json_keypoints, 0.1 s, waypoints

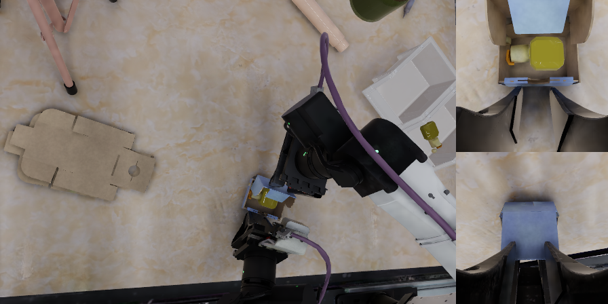R 281 -57 87, -3 -1 -100, -34 -94 1, 35. L 204 -25 22, 81 -28 -51, -34 -94 -1, 34. Camera 302 199 703, 5 -24 -97, -1 -97 24
{"right": {"points": [283.8, -55.9, 206.9, 290.0, -30.9, 86.5, 271.6, -82.4, 87.3]}, "left": {"points": [107.1, 8.8, 83.5, 195.3, -50.6, 21.6, 213.5, 0.6, 22.3]}}

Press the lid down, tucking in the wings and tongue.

{"right": {"points": [283.6, -55.3, 205.6, 290.5, -30.9, 85.3, 272.5, -81.4, 85.9]}, "left": {"points": [106.7, 9.1, 84.3, 195.4, -50.0, 23.0, 213.4, 0.3, 23.8]}}
